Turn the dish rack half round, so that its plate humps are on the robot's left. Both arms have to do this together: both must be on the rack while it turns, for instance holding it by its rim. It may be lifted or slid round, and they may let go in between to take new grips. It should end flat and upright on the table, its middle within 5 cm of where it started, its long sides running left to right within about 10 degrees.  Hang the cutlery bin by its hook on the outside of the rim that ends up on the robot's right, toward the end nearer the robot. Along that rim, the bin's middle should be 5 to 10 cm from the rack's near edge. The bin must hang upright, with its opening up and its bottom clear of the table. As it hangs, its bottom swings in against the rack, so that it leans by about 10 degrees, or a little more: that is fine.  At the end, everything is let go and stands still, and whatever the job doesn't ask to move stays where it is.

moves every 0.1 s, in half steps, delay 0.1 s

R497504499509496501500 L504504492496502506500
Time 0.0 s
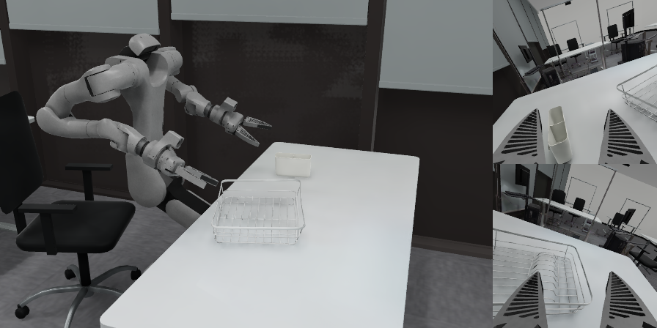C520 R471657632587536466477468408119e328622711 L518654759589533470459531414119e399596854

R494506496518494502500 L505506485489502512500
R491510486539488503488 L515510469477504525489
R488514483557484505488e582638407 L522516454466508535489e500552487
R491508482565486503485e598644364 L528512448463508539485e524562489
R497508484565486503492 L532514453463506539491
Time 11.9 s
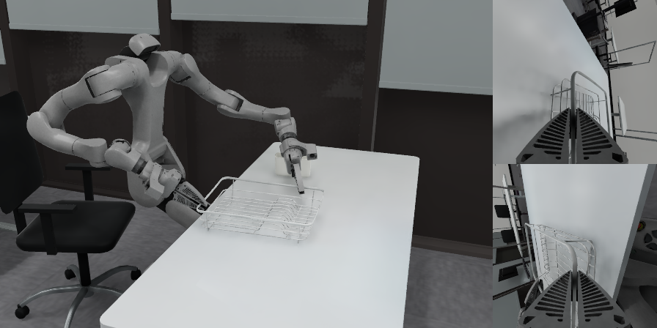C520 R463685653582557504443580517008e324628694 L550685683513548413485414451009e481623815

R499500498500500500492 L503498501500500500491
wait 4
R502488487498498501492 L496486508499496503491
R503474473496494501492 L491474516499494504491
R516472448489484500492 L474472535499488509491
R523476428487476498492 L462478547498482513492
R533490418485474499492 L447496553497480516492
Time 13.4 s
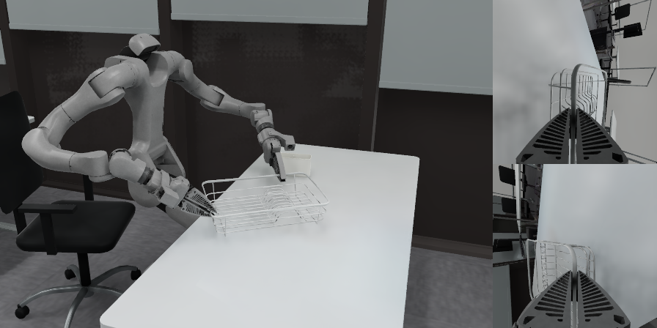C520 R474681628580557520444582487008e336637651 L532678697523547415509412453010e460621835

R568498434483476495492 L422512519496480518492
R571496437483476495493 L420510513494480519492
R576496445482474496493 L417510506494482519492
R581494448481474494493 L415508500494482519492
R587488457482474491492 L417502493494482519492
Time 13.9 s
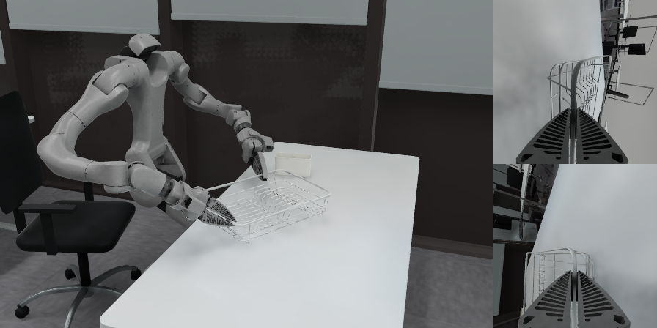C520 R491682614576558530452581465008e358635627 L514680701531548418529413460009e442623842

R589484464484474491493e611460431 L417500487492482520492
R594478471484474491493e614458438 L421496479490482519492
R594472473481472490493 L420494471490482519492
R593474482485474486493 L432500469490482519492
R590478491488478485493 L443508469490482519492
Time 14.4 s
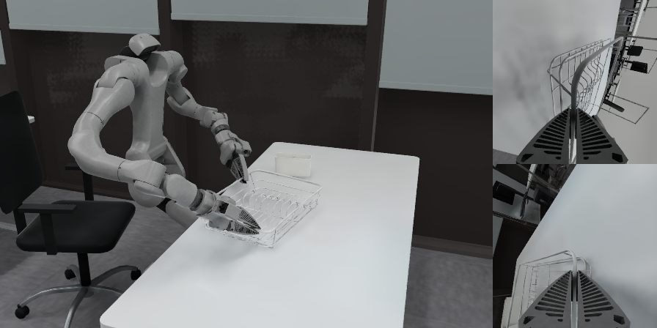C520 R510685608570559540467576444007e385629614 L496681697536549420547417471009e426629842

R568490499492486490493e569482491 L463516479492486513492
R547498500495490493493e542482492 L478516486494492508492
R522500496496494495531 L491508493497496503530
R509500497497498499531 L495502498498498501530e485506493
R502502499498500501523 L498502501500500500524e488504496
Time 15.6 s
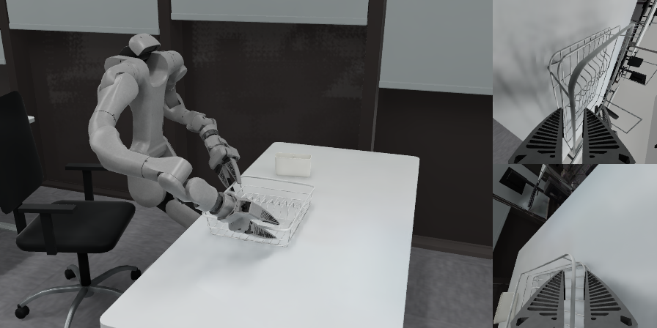C520 R521685608569558544477574437036e399625612 L488684693539548421556420479037e417634838

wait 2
R490492495 L494492513
R478482486 L489486523
R452458466500500500506 L469468549499502498505
R432438452500500500506 L455452571501504497505
R424430442496502499505 L448448574507512491506
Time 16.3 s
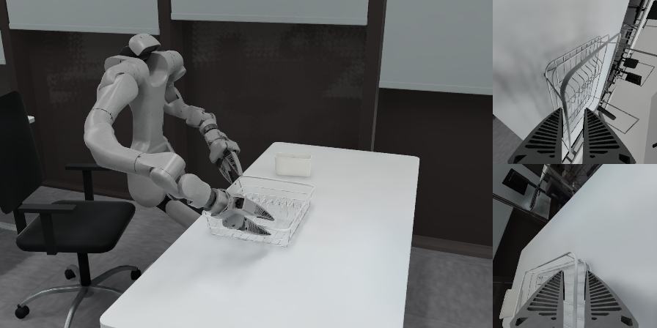C520 R515679604569557544478575438040e394622610 L489678702542547422554418479040e413626843

R426430439491504499500e425434474 L454444567514518485500
R426458448484508497500 L470464547514520485500
R428482453475512496500 L483486529512520487500
R421512469475512500500e394514531 L500492525512516487500
R408522475472516499500e392562553 L507494525514518486500e500482506
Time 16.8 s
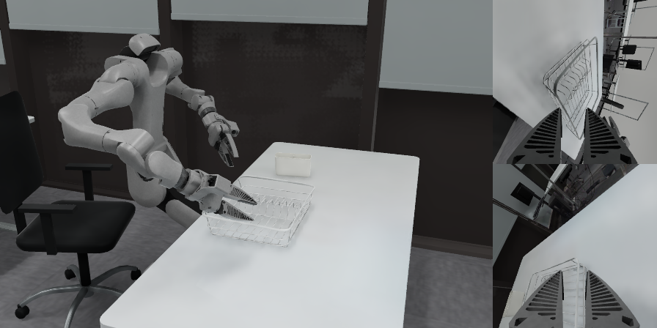C520 R503660591576556534480569431042e373611608 L486666717539549422535414463043e408603854

R391526468469520496500e377582571 L514496527516520486500e506486504
R394530465474520499500e386566568 L516496522512516487500
R397530466476520498500e394554571 L516498520512516487505
R412520472475516494500 L519498523514520485505
R438510480480512492500 L516498520511516488500
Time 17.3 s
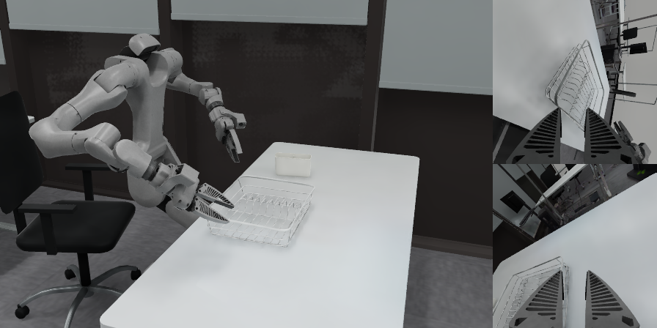C520 R485661585582557512474554420042e354622619 L491665723535554424518416449046e410599855

R441504478482514491500 L517498519511516488500
R436496468477516489500 L523496522512520485500
R441498472480514490500 L519498517510518486500
R441500472480512490500 L522498520512520485500
R435496466477514489500 L529498528517524481500
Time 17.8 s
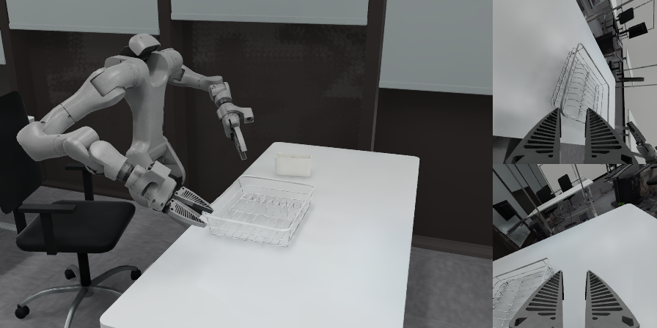C520 R471661578586550493469541414042e338629636 L497664728531558425499421439047e416596856

R453498476484510491500 L521500518512518487500
R469500483492506494500 L521502518512520485500
R476500485492506496500 L531500527514526480500
R483500489495504498500 L537500533516530479505
R494500494 L535498532516530479505
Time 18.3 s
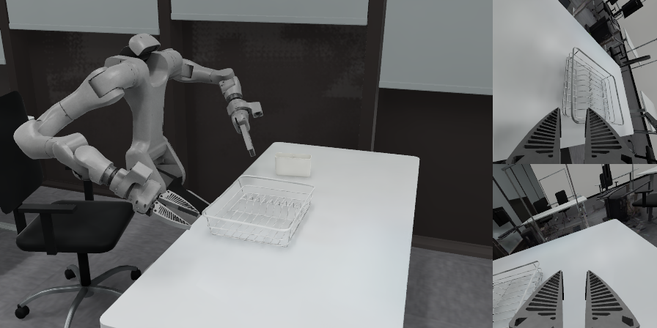C520 R462660574588544482465534413042e331631648 L504664735526563427475431432048e425592856

R498502494 L537498533516530479500
R498502494 L537498533516532479500
R499502496 L537496533514532480500
R499502496 L539494533514532480500
L539494533512532481500
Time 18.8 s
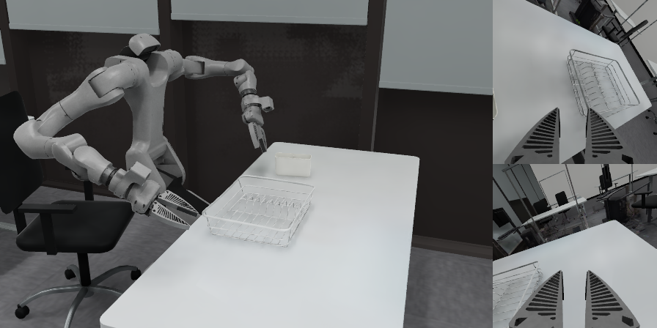C520 R461660573588543481465533412042e330631649 L514663744519568429445448435050e436588854

L537496532513532483500
L535496532513532483505
L535496532510532481505
L536496530509532482500
L538498529509532484500
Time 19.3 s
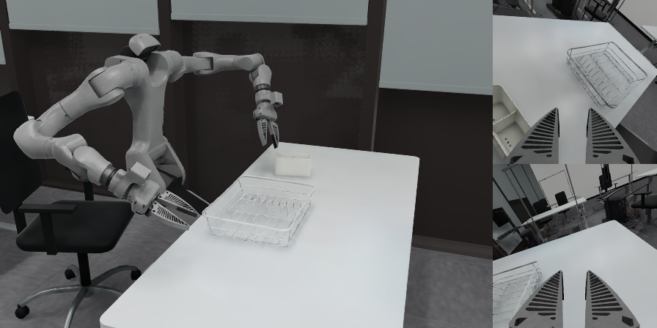C520 R461660573588543481465533412042e330631649 L524662752512573433420467450054e445582850

L536502530509534484500
L537504532509534484500
L537506532509534484500
L539506531507536485500
L561480527503536478500
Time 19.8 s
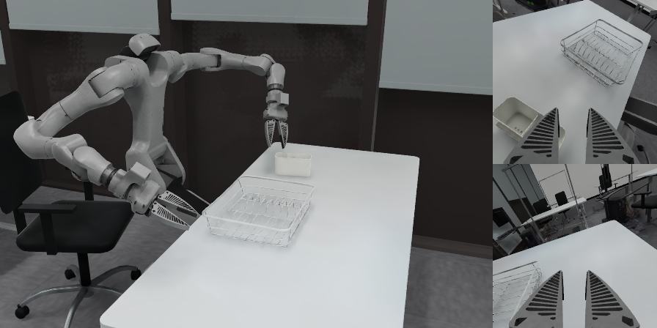C520 R461660573588543481465533412042e330631649 L530667761501578437406480474054e454578845

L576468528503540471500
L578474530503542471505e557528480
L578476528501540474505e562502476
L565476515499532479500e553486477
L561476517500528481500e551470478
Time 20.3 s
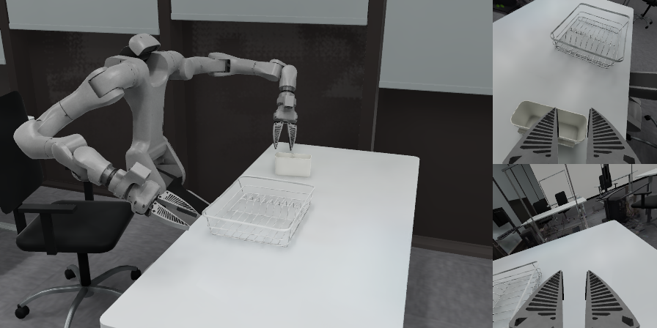C520 R461660573588543481465533412042e330631649 L537671767493580440400490499057e464582842

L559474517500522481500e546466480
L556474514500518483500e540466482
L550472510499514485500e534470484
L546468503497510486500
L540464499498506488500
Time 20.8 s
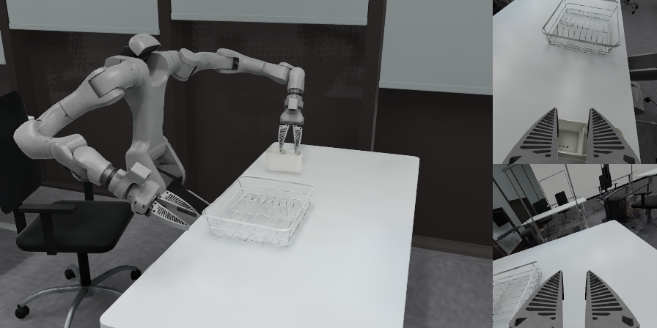C520 R461660573588543481465533412042e330631649 L544673770489581443401497515057e474578837

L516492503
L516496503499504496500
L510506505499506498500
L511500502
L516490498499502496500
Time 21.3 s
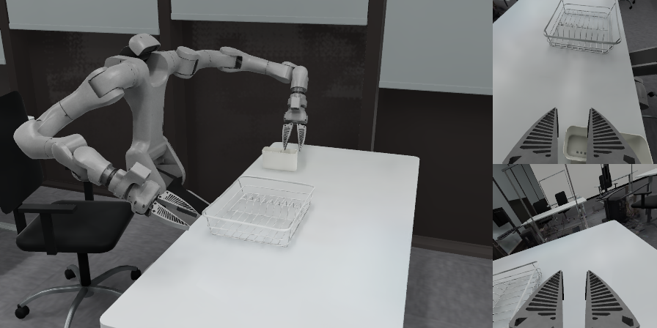C520 R461660573588543481465533412042e330631649 L547673771489582443402500519057e477576835

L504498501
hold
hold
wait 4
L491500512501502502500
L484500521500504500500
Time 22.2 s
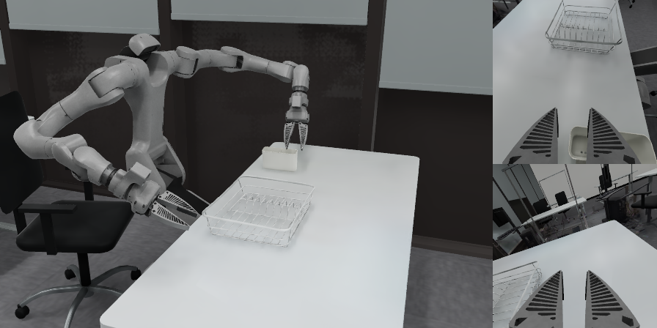C520 R461660573588543481465533412042e330631649 L547673772489582443402500520057e478575835

L485480531498506494500
L469490543499508498500
L479480537497508497500
L511462513495506491500
L520460508496504489500
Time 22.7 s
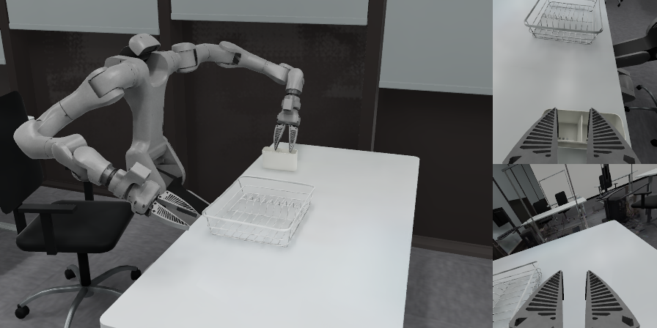C520 R461660573588543481465533412042e330631649 L538676781483582445403498526057e476571836

L496482514498504494500
L492488520499504496500
L501484515
L506482506
L502486506497502497500
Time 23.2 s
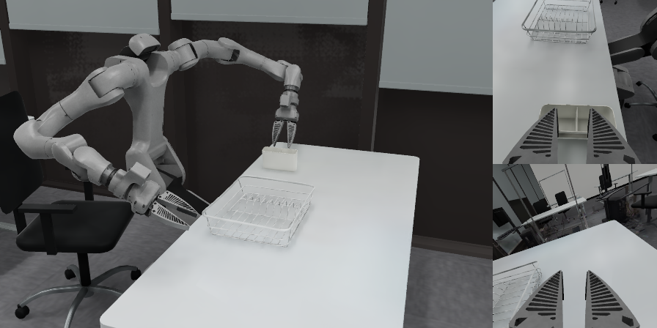C520 R461660573588543481465533412042e330631649 L536674786484582445404500529057e475567836

L499492504e507486491
L507488502
L511486500499502496500
L501494504
L496498508
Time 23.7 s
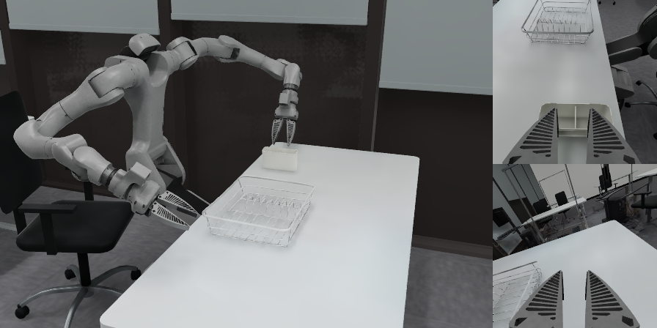C520 R461660573588543481465533412042e330631649 L535673787483582445405501530057e475565836

L496500506500502500500
L501496502
L502496499
L504496499
L503498497
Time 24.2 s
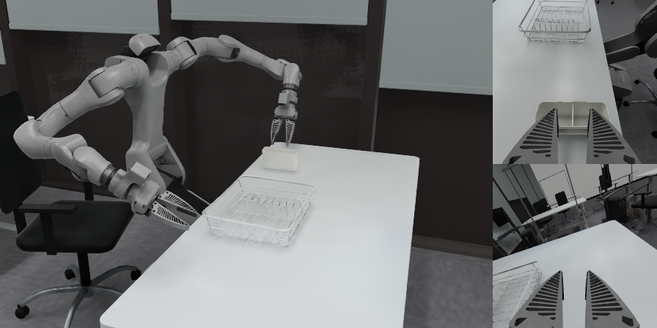C520 R461660573588543481465533412042e330631649 L534673788483582445405501531057e476565835

hold
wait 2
L499508498
L499516496
L497536491500498500484
L493552487500498500484
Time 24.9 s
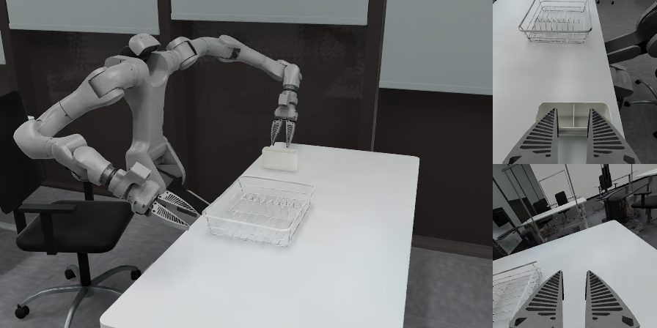C520 R461660573588543481465533412042e330631649 L535675787483582445405502531053e476565835

L488550485500500500484e523502481
L488544485501502502494e526500478
L506518487501502497493
L498518494
L495512498500500500468
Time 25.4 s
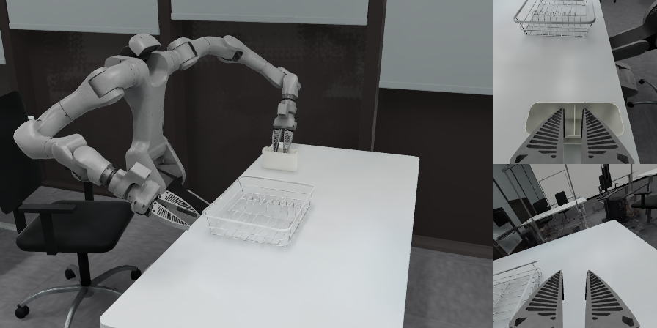C520 R461660573588543481465533412042e330631649 L534684784484581444405502530031e480567831

L494508502501500502470
L496504501501500502489
L499504503
L499504503
L497504503
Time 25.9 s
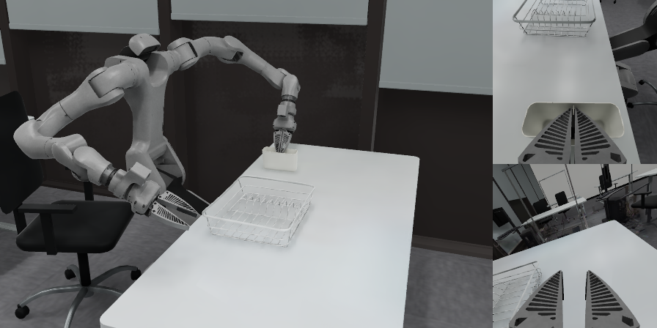C520 R461660573588543481465533412042e330631649 L533685784484581444405501530002e481567831

L497502503
L499502503
L499504503
L499504503
L499502503
L499502503
L499502503
L499502503
L500490500
L499478498
L503446480
L507424466
L510422437498498494499
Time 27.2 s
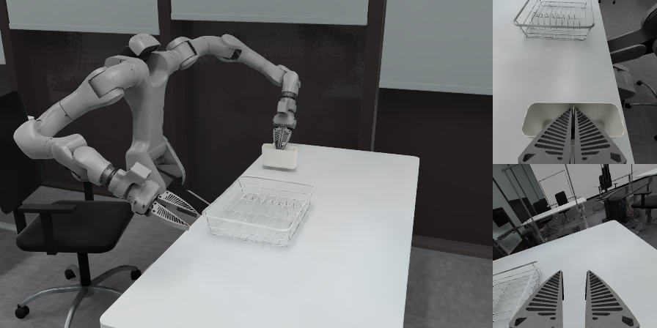C520 R461660573588543481465533412042e330631649 L533679782483582445405500530002e478564833

L507434419500496494499
L506446415498496494499e478476510
L505458424498496494499
L502464427
L501474449
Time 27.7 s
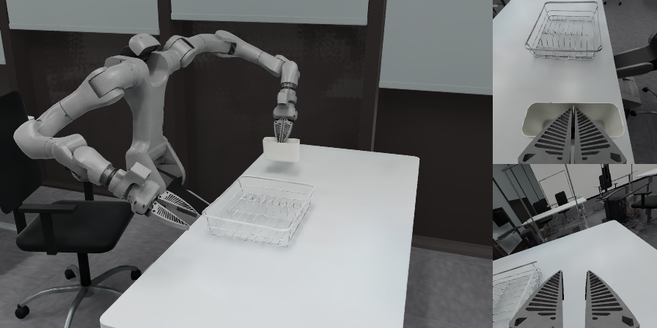C520 R461660573588543481465533412042e330631649 L533667764487582444404503527002e472559836

L500480451499498498499
L499478437499496498499
L497474425499496496499
L497482450
L495482451
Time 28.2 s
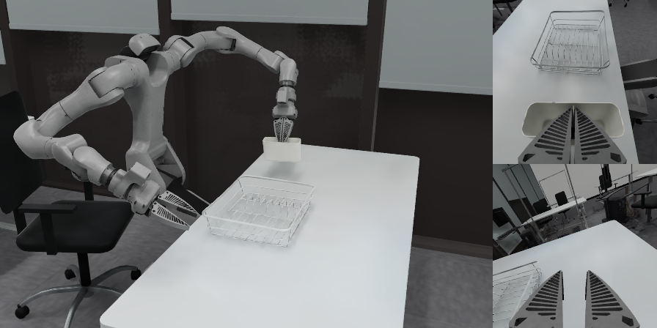C520 R461660573588543481465533412042e330631649 L533662750490582444403505524002e473554834

L496480436499496498499
L492484431
L494488453
L495492462500498500499e507490489
L494490460e506492492
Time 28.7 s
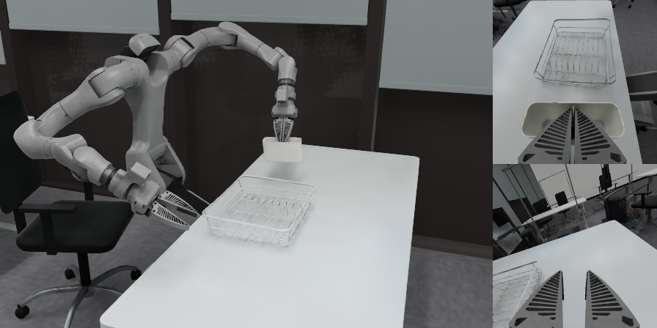C520 R461660573588543481465533412042e330631649 L533658736493582443403507522002e476549830

L491492463499498498499
L494494470
L495492474
L496494478
L497496486
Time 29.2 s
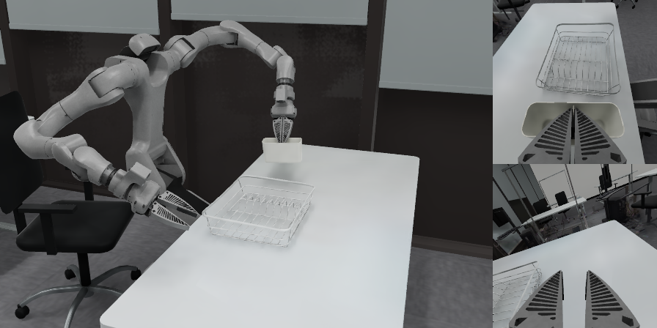C520 R461660573588543481465533412042e330631649 L532656729495582443403508521002e478548828

L498496488
L498496488
L498496488500498500499
L497494486
L497494486
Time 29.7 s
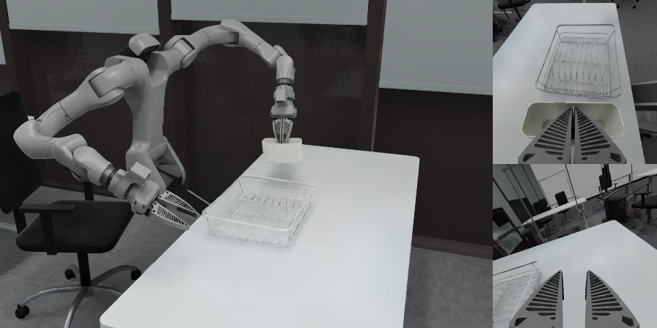C520 R461660573588543481465533412042e330631649 L532656727495582443402508520002e479547826

L498496488
L497498492
L498496494
L499496496
L499498496
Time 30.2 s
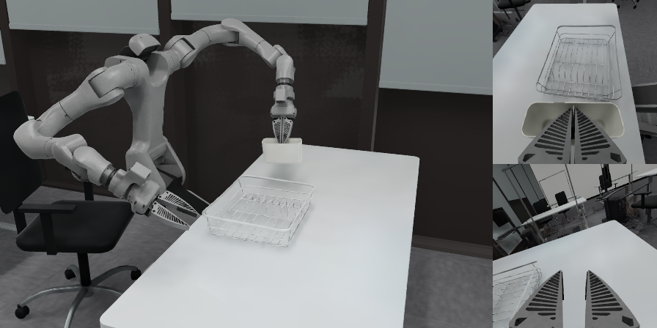C520 R461660573588543481465533412042e330631649 L532655726495582443402508520002e479546826

L499498496
L499496496
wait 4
Le497528520
Le495554534
L491520512e496572537
L493518511e495576534
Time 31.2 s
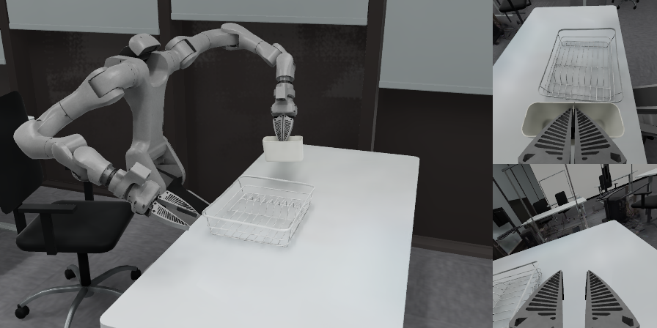C520 R461660573588543481465533412042e330631649 L533652723496581442403510521002e479551828

L491528522504496505499e494582532
L489544536506494506499e491584529
L492538539506494506499e488588527
L495530534506494504499e486598526
L502514525e485612524
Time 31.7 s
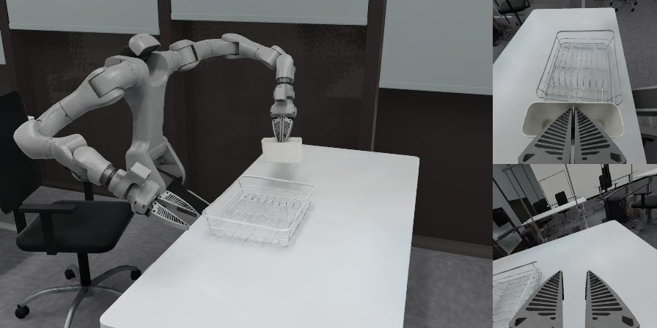C520 R461660573588543481465533412042e330631649 L531654722494581441403509521002e479561832

L504510524e483636525
L504512528504496501499e483654523
L504510530504494501499e481648524
L500514523e484640521
L499514526503494501499e481630519
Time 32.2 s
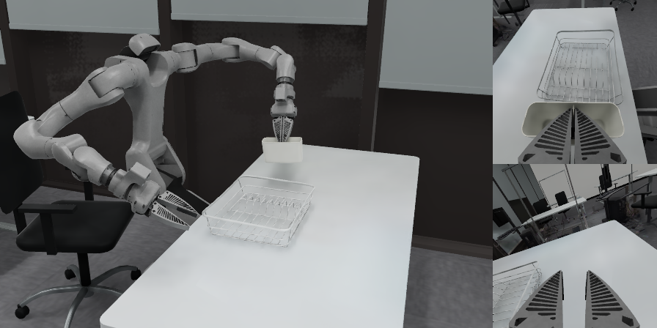C520 R461660573588543481465533412042e330631649 L532653722494581441403509522002e479566832

L499514528503494501499e481620519
L498514530503494501499e481608517
L498514530503494501499e479598518
L499514532503492501499e479586518
L501506527501492502499e480574516
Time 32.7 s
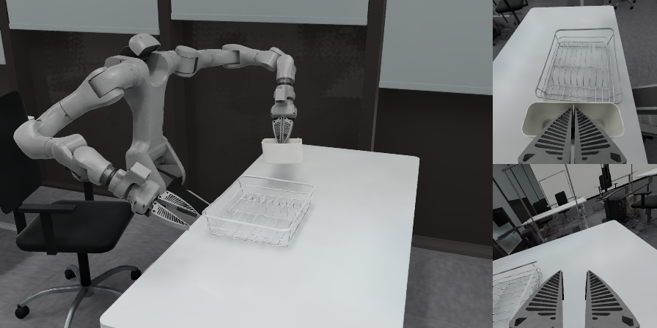C520 R461660573588543481465533412042e330631649 L532655722494582442403509523002e480572833

L501502521500494500499e481564513
L502500516e485552512
L501500515
L500500513
L509488507e491522505
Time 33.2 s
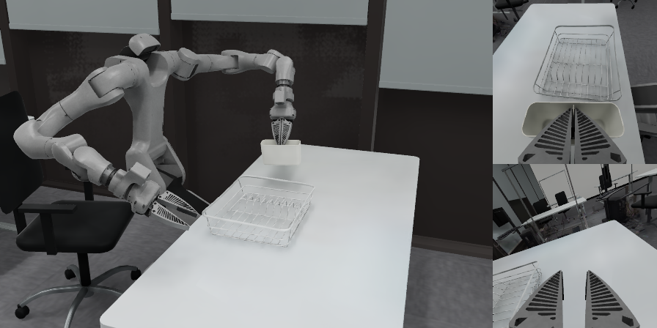C520 R461660573588543481465533412042e330631649 L531657724494582443403507521002e478578834

L511482502e493522505
L504494505
L511488507
L515482505
L512484504
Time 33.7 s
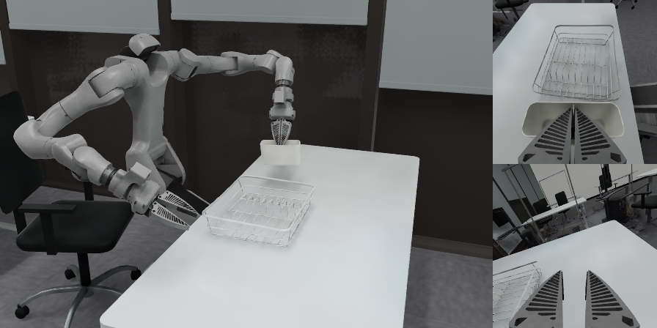C520 R461660573588543481465533412042e330631649 L530657725494582443402507521002e478580834

L513482500
L508488499
L506492500
L504494501
L504494499
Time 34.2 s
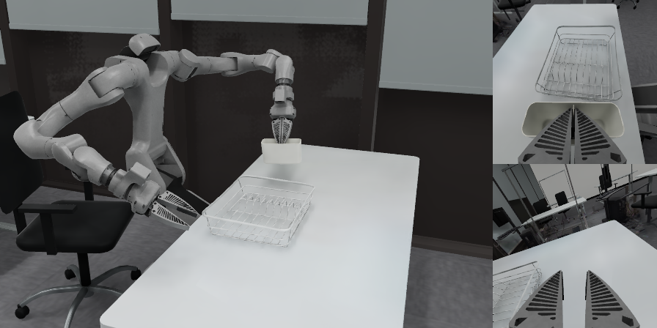C520 R461660573588543481465533412042e330631649 L531656725495582443402508520002e477581834

hold
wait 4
L497496484
L491492469498500501499
L478486425496502499499
L466482391493504498499
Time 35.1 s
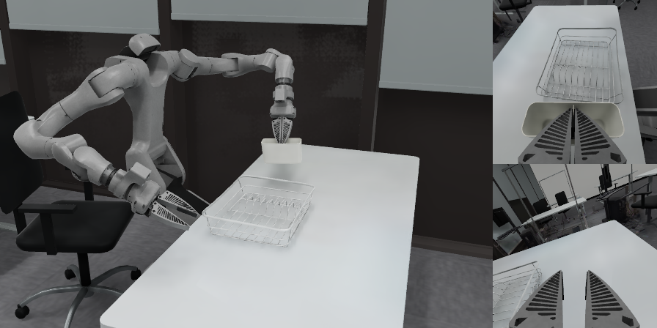C520 R461660573588543481465533412042e330631649 L531654719496581442402509519002e481583831

L457480371491506499499
L455482367493504498499
L453484362493504498499
L452486358491506499499
L450488359491506499499
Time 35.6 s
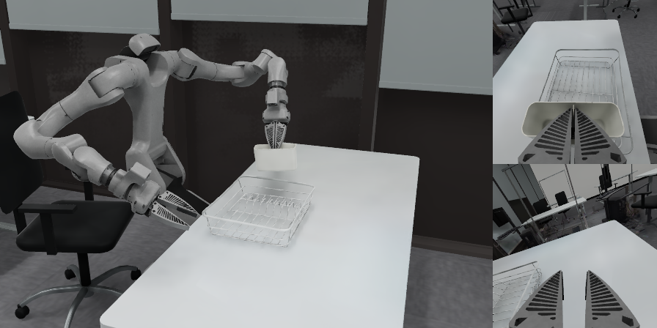C520 R461660573588543481465533412042e330631649 L523650690496578437403511520002e492590817

L449490361493506498499e547516399
L441492364496506499499e540508390
L437490365494506502499
L427494367496508506499
L420498369498508507499
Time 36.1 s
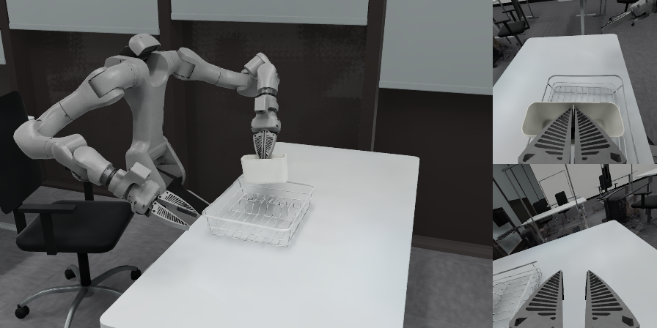C520 R461660573588543481465533412042e330631649 L511649657494575434404513523002e502595791

L421498371499508504499
L419498374499508504499e496484381
L416498375500508506499e488474383
L414494376499508509499
L410496377499508509499
